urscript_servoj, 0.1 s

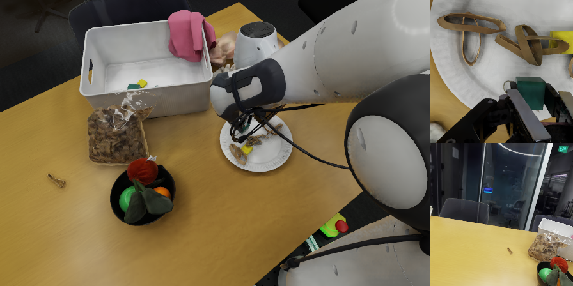R joints -18 -2 -4 -145 -1 144 -26, 420 -172 50, 0 0 -100, -7 100 0, 31. Camera 127 204 763, 37 -32 -87, -66 -75 0
servoj([-0.3216, -0.0305, -0.0683, -2.5295, -0.0112, 2.5104, -0.4486])
rq_move(161)

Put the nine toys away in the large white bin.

servoj([-0.3144, -0.1581, -0.0407, -2.4190, -0.0156, 2.2737, -0.3316])
rq_move(254)
